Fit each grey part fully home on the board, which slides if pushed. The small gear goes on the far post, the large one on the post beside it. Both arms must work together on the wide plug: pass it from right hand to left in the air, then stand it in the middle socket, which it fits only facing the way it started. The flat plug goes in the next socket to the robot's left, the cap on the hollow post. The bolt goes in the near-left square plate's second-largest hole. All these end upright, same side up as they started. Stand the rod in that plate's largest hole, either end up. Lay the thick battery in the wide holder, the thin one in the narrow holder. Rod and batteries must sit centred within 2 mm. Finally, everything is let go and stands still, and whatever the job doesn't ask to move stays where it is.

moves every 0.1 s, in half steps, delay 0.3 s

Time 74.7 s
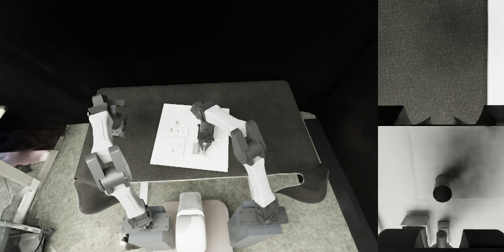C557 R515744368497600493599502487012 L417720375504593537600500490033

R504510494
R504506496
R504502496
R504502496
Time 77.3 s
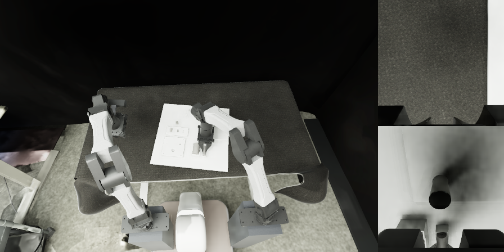C557 R515747368499600492599500487012 L417720375504593537600500490033

R502502502518500493490
R502502502514500493490
R500500502510502494490
R500500502508502494490
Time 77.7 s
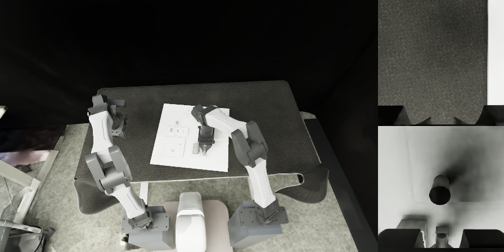C557 R515747367497600499599502488012 L417720375504593537600500490033

R500502502508500494490
R500500502508500494490
R500500502508502494514
R502498502506500496513
R502498502504500498513
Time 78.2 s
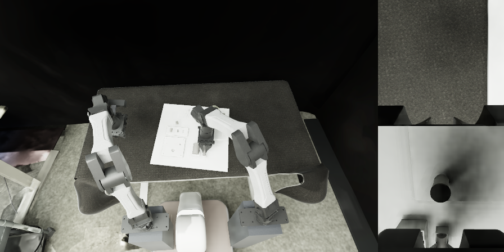C557 R515747367498600501599502488012 L417720375504593537600500490033

R492500504
R490488504504500504500
R488476505508500506500
R486452509512500511500
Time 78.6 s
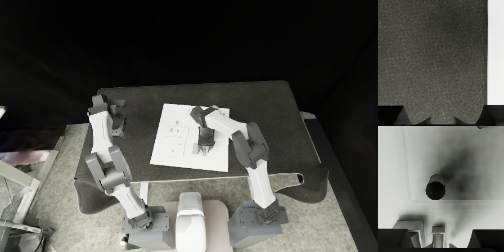C557 R517747367502600504599499488024 L417720375503593537600500490033

R485428511515500513500
R507404524518490509500
R522392543520480507500
R535404568524470505500
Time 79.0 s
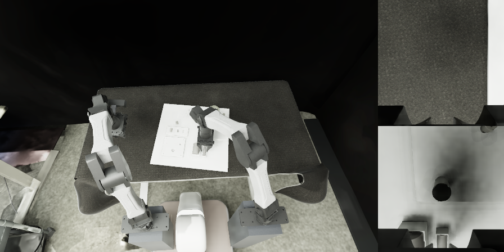C557 R515745369499600507599501488024 L417720375503593537600500490033

R546418584528464503500
R551436570524468501500
R551446572524464499508
R548452578526460499508
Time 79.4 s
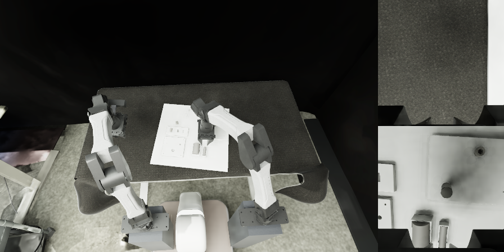C557 R516736374496599514600504496024 L417720375503593537600500490033

R537454570524464501500
R543468572524464499500
R541480572520466499500
R539484570518466499500
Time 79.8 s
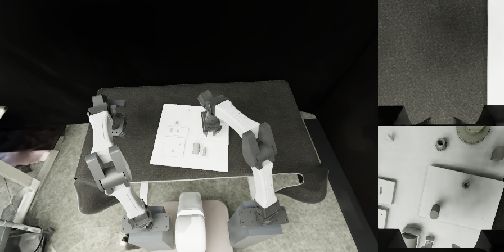C557 R523732384494597523599504511033 L417720375503593537600500490033

R533498560514472499500
R522510549508476498500
R514520535502480498500
R511522529500484500500
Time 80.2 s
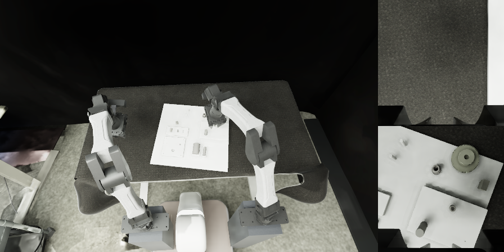C557 R529730394491594533597501524033 L417720375503593537600500490033

R511516529502486500500
R511508523500490502500
R509510518498492500500
R507514518498494502500
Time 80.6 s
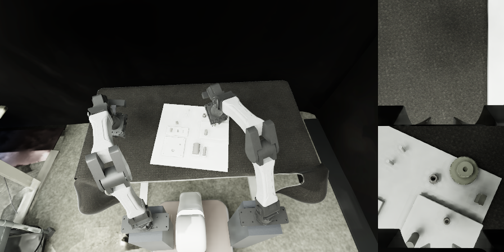C557 R531733399489593536595499531033 L417720375503593537600500490033

R505516520
R505514520
R507512516
R509508512
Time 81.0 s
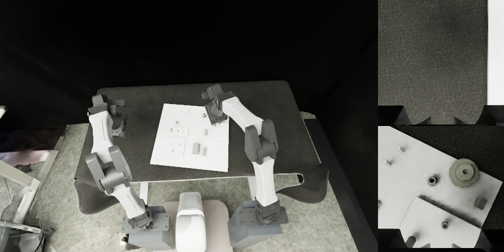C557 R531735401488592536594499533033 L417720375503593537600500490033

R508504510
R508502510
R508502510
R508502510
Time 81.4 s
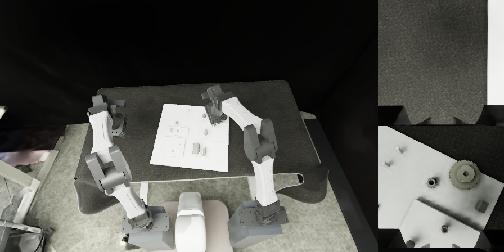C557 R531736402488592536594499533033 L417720375503593537600500490033

R506500510
R504498506
hold
hold
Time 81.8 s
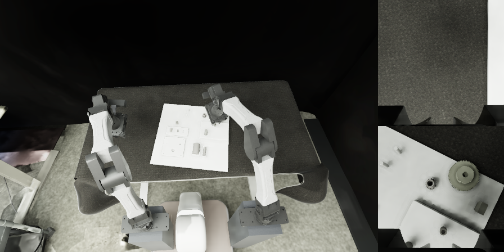C557 R532737403487592536594500534033 L417720375503593537600500490033

hold
hold
hold
hold
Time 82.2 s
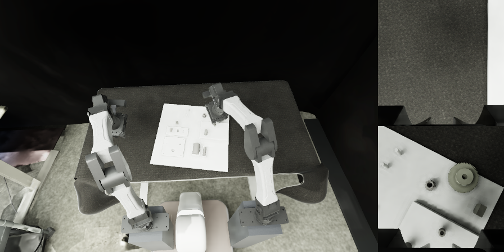C557 R532737403486592536594500535033 L417720375503593537600500490033

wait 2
R500504502
R500508504
R500518508
R499524512
R499518512
R500516510
R498514510
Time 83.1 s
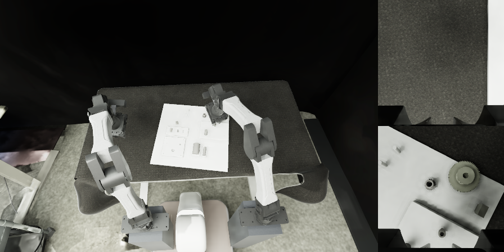C557 R532738404487593535594500535033 L417720375503593537600500490033

R495516512
R498514506
R498514506
R498514508
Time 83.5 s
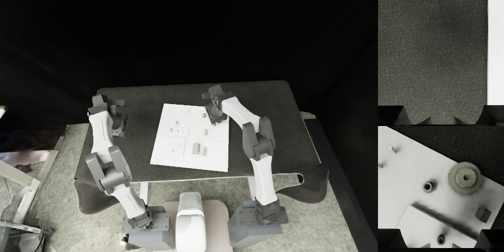C557 R531741405487593535594500535033 L417720375503593537600500490033

R498512508
R498512506
R498508506
R498506506
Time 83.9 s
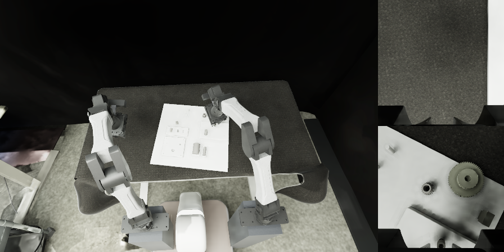C557 R531744406487593535594500535033 L417720375503593537600500490033

R498504504
R498502506
R498500504
R498500504
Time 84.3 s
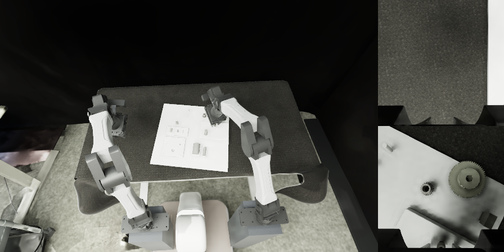C557 R531745406487593534594500535033 L417720375503593537600500490033

hold
hold
hold
hold
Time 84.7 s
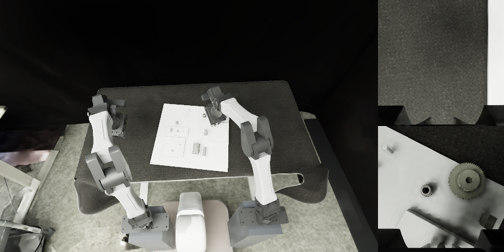C557 R531745406487593535594500535033 L417720375503593537600500490033

R500502498500500498468
R500502498500500498468
R502502500500500498483
R502502500500500498491
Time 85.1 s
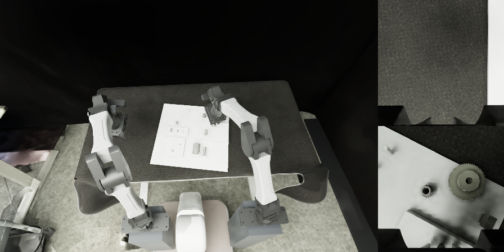C557 R531745407487593535594500535025 L417720375503593537600500490033

R502502498500500498491
R502502498500500500491
R502490500
R500480500504500500491
R498466504506500502491
R500452504508500502491
R500438506512500505491
R498426508514500505491
R496404508514498505491
R494382508514496505491
R478360497514490505491
R464346488512484505491
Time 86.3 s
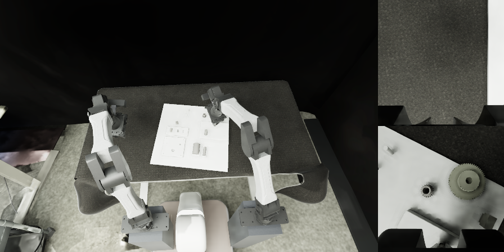C557 R531744406487593535594500535010 L417720375503593537600500490033

R439364479512480505491
R417390472514476505491
R412424456508476502491
R440448463504482500491
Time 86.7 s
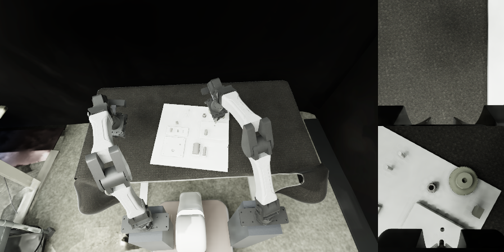C557 R530730405487593533593500538010 L417720375503593537600500490033

R441464469502484502491
R440480465500482500491
R426496457496478498491
R438504461496482498491
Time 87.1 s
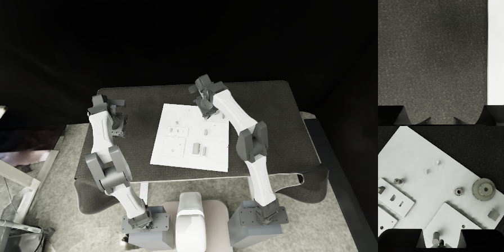C557 R517720400482593533587499549010 L417720375503593537600500490033

R436514461496482498491
R440518461496482498491
R432522457494480498491
R442516463496484498491
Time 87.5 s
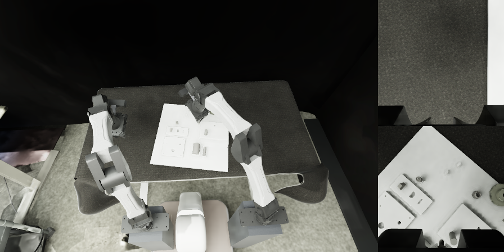C557 R507720394480593530582499557010 L417720375503593537600500490033

R442520463496484498491
R442524463496484498491
R440530463496484498491
R452526466496488498491
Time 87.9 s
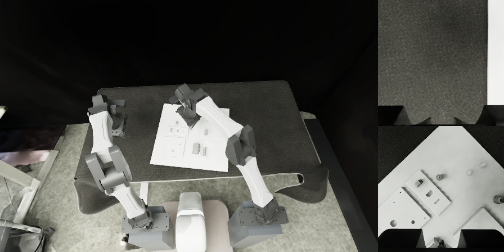C557 R498724389479594526577499564010 L417720375503593537600500490033

R457524472498492500491
R465518480500494502491
R471520483
R477526477
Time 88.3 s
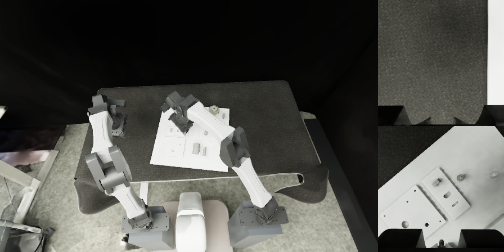C557 R490730383479595522572499570010 L417720375503593537600500490033

R481532473494498496491
R487532473494498496491
R491532478494500496491
R495530480494500496491
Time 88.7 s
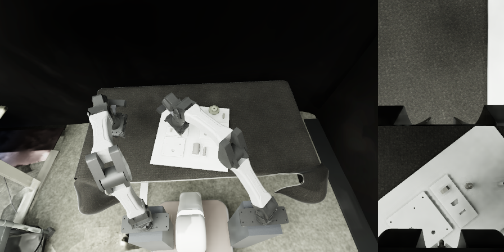C557 R485731383476594524570499571010 L417720375503593537600500490033

R495530482494502498491
R493532480494502498491
R495530478494502496491
R495522478494500496491
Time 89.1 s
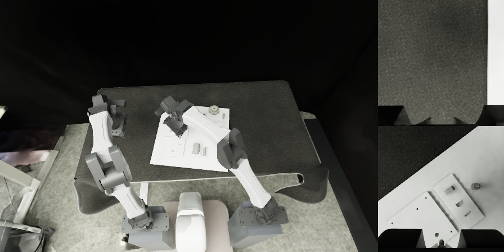C557 R484733382476594524570500572010 L417720375503593537600500490033

R497516480494500496491
R499516482494500496491
R499516484
R499512484
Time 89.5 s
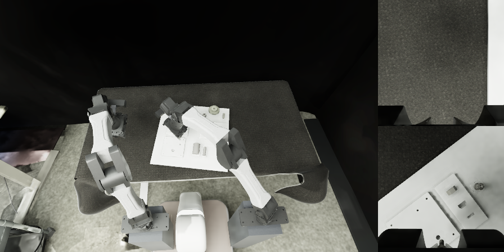C557 R484735382476594523570500572010 L417720375503593537600500490033

R499510486
R501508488
R502506492
R504504496
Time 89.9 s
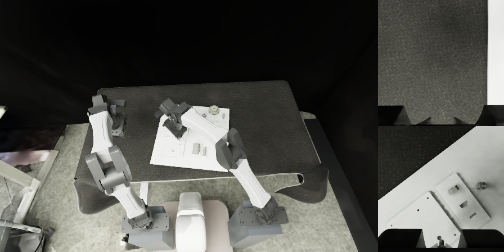C557 R483736381477595522570500572010 L417720375503593537600500490033

hold
hold
hold
R502506500
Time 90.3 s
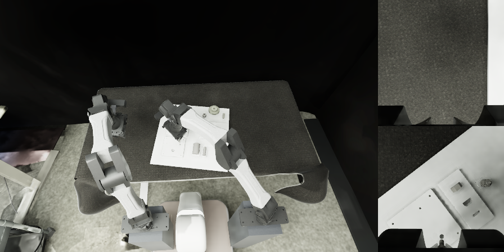C557 R483737380478595521570500572010 L417720375503593537600500490033

R502512500
R502516500500500498491
R498512504
R498510506500500500491
R500514504
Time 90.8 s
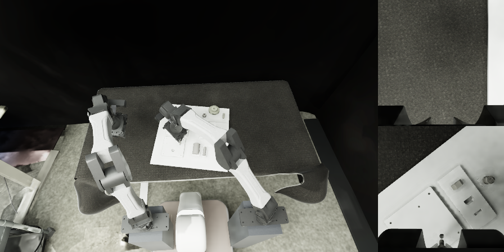C557 R484740379479596520570500571010 L417720375503593537600500490033

R500516502498500498491
R500514502
R500512504
R498506504
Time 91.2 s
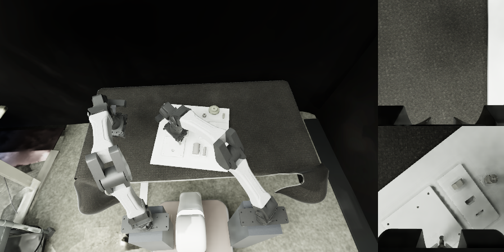C557 R484742379480596519570500571010 L417720375503593537600500490033

R498506504
R498506504
R498504504
R498504504
R498504504
R498504504
R500504504
R500504502
R500504502
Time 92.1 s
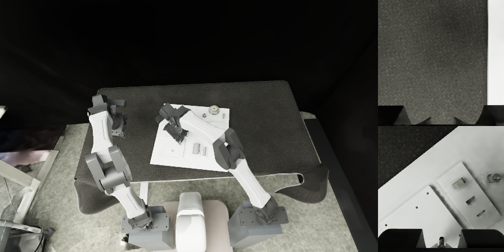C557 R484743379481596519570500571010 L417720375503593537600500490033

R502504500
R502504500
R502504500
R502504500498500498491
